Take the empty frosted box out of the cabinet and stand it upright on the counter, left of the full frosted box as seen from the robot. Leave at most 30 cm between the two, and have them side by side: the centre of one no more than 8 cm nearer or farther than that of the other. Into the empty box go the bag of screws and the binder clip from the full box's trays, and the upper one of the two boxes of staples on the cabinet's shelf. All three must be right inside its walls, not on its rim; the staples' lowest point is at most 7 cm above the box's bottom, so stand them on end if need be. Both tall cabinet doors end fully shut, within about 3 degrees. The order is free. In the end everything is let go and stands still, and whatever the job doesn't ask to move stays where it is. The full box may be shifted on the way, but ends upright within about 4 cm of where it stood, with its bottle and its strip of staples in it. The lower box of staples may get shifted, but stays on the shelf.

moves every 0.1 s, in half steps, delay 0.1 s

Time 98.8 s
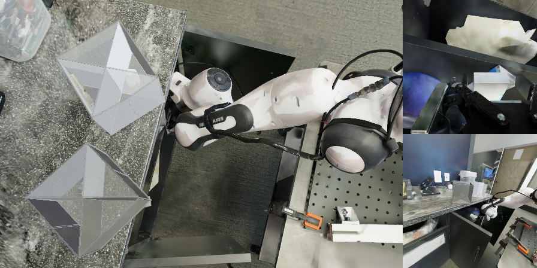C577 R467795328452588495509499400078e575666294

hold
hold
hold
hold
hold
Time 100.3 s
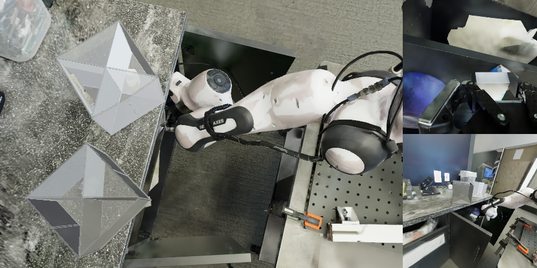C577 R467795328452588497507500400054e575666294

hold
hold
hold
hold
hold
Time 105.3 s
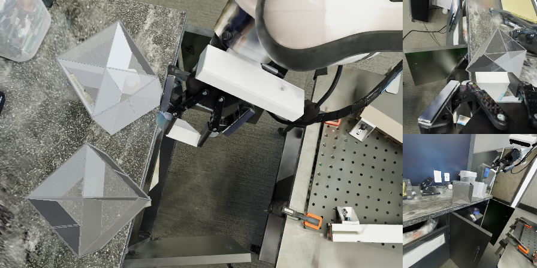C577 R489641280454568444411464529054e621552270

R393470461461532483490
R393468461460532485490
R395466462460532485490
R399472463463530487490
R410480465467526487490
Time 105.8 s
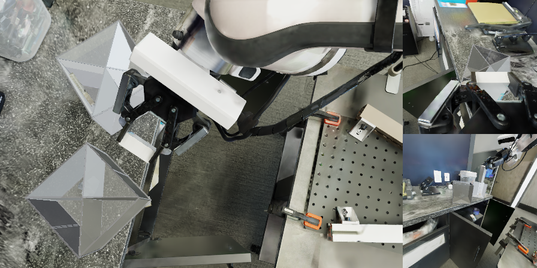C577 R472636274445557439419481555054e611556270

R419488469473522489490
R435492475481516489490
R445496477486512493490
R453496480489510495490
R457496481491508496490
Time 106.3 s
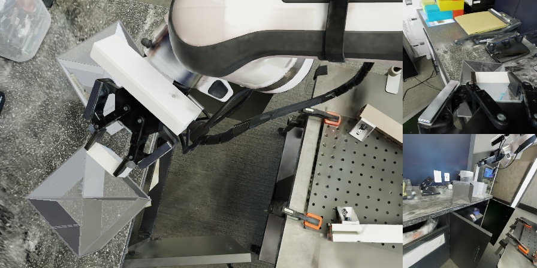C577 R461636270441551438425494566054e604559269

R463496480492508494490
R465496481492506494490
R466496482493506495490
R466496482493506495490
R468496483493506495490
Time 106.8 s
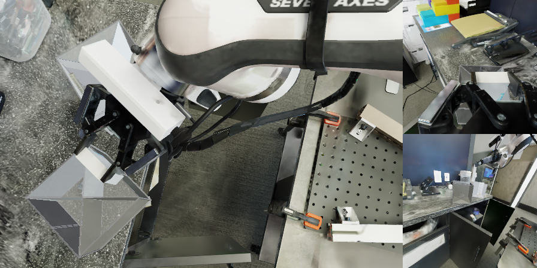C577 R457636268439549438428498569054e601560269

R474496485495504497490
R479494488
R483492489
R485490490
R485490490
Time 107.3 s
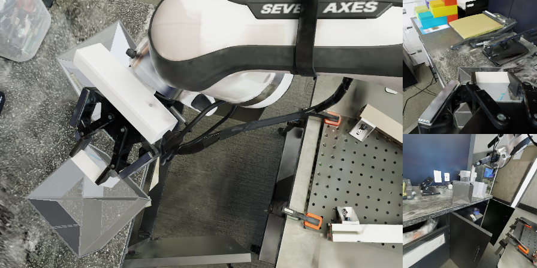C577 R456637267438549438429499570054e600561269

R487492491
R491498496
R496502499
R499504504
R502502504
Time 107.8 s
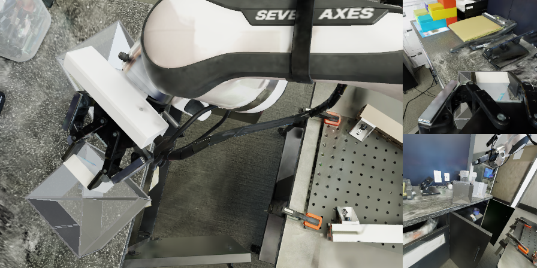C577 R453636265438548438430501571054e599562269

R504500505
R504500501
R506500499
R504500498
R504500498
R504500498
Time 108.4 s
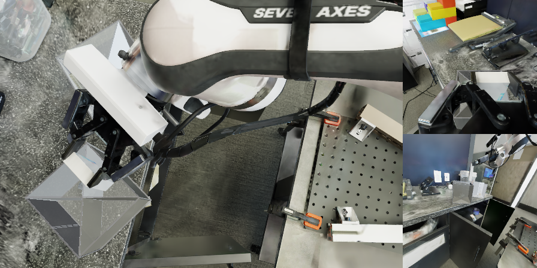C577 R453636266438548438430501571054e599562269

R504498498
R503498499
R503498499
R503498499
R503498499
R503498499
R503498499
R503498499
R503498499
R501502498
R497508498
R497516498
R495526497
R495536497
R495544497
R496548499
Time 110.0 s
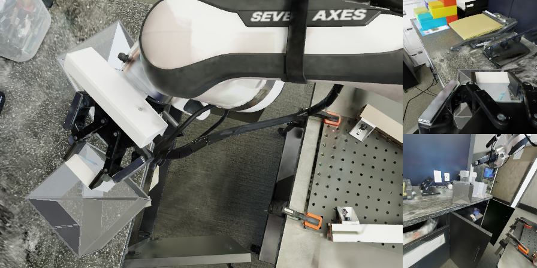C577 R454637266439549438429501571054e598562269

R496548499
R494550501
R494550501498500506490
R494560501500502507490
R496568502500502507490
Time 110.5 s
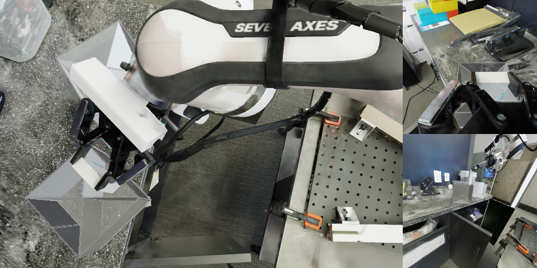C577 R454645266440550438429502570054e595564269

R496576502501502506490
R496578502
R494560501
R493554503501502506490
R495548504501504506490
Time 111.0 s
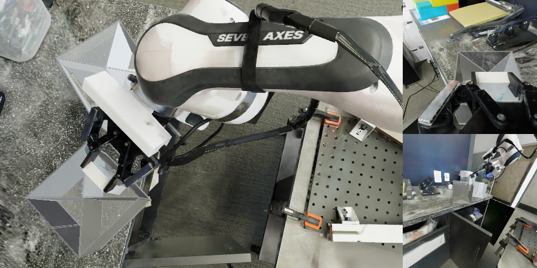C577 R454657265441550437428503570054e591567270

R494546505500504507490
R494538505500504507490
R495536504501504506490
R496534502501502506490
R494532501503502507490
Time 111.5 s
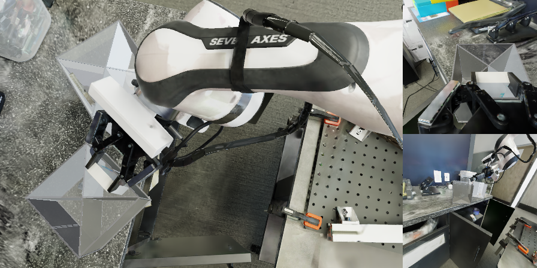C577 R454662266441550437428503570054e589569271

R494532501503502507490
R493532503501504506490
R493532503501504506490
R492528504501504506490
R492522504503504507490
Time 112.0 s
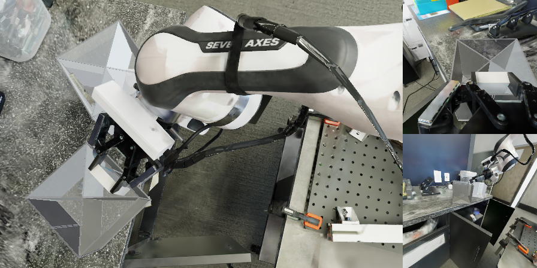C577 R454666266441550437428503569054e587570271

R492516504503504507490
R492512504503504507490
R492512504501504506490
R492512504501504506490
R493512503
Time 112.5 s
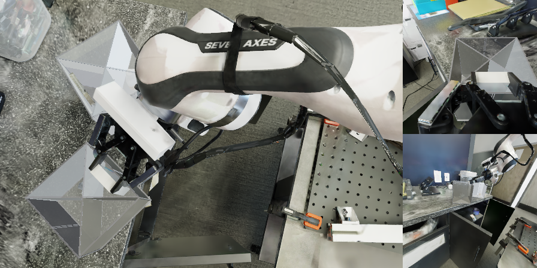C577 R454667266440549437429502570054e587571271

R497510501
R500506500
hold
hold
hold
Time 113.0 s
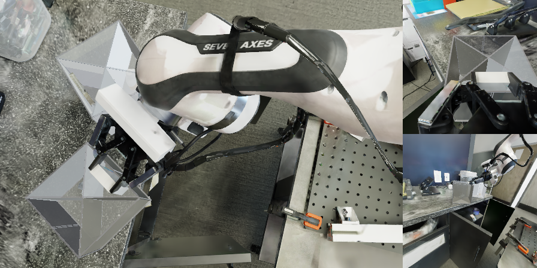C577 R453669266438548438429501571054e586572271

R500500500
hold
R500500500500500500514
R500500500500500500512
R501500498500500500512
R501500498500500500507
hold
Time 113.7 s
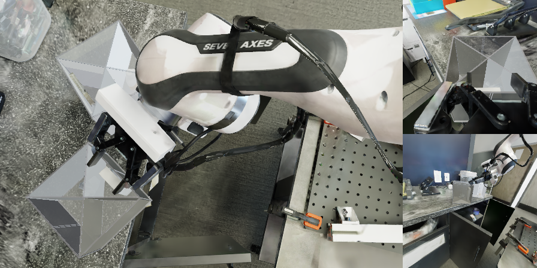C577 R453668266438548438429501571066e586571271

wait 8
R509480508
R516460516
R527440521503498499500
R537428523
R554438498511486495489
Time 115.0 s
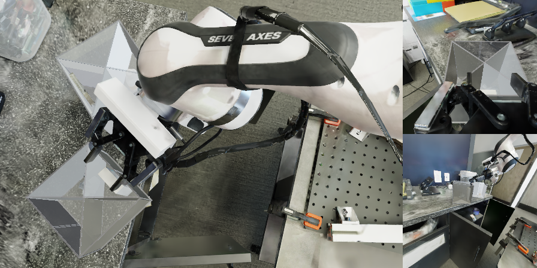C577 R453663268437547438430499571066e588570271

R568450471516478494489
R575472443523470491477
R576488424526466491487
R562498434521472490488
R559504431523472491487
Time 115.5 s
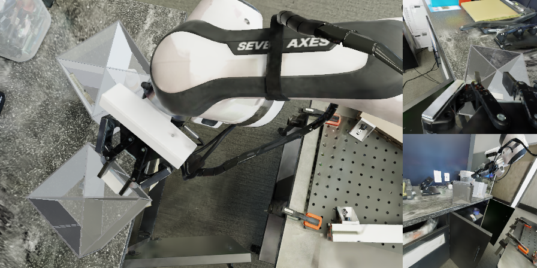C577 R462655262446555436420490559042e597563269

R561506432527470492488
R552506448523476491488
R554504442526474494487
R557504437529472493487
R551506450524478492487
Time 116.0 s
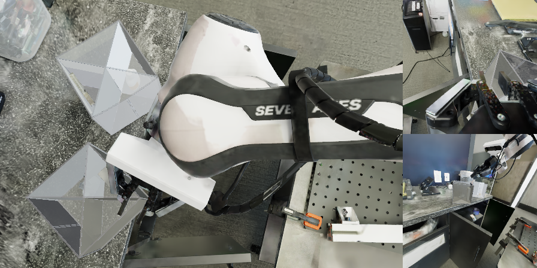C577 R469655250457564436411484543030e601560266

R553512444524478492485
R557522442527476492485
R551524450526478494486
R552534446526478494500
R553542447525478495500
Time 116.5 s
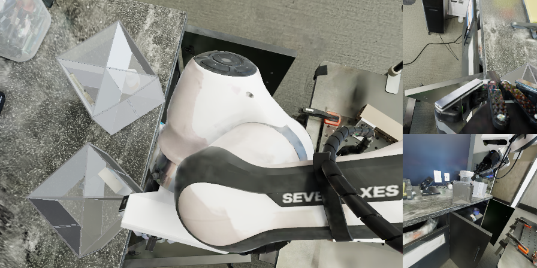C577 R477657238469574440405480524002e604558262

R550546452523480494500
R550556454523482494498
R548562458522482496498
R542562463519484496498
R539568464519484496498
